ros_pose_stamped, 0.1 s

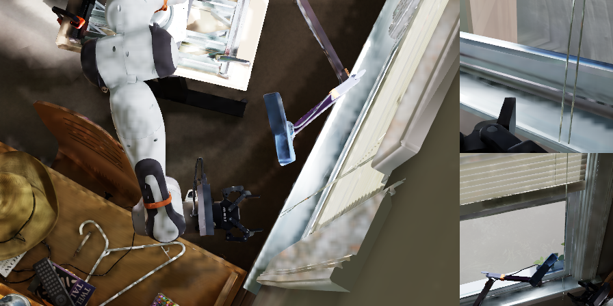R 484 449 169, -33 93 -14, 94 33 0, 88. Camera 659 406 1932, -17 -5 -98, -26 97 0
pose: {position: {x: 0.4838, y: 0.4486, z: 0.1688}, orientation: {x: -0.438, y: -0.616, z: -0.378, w: 0.534}}
gripper: {position: 0.0878}

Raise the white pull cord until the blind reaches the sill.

pose: {position: {x: 0.4781, y: 0.4720, z: 0.1660}, orientation: {x: -0.437, y: -0.616, z: -0.378, w: 0.535}}
gripper: {position: 0.0749}
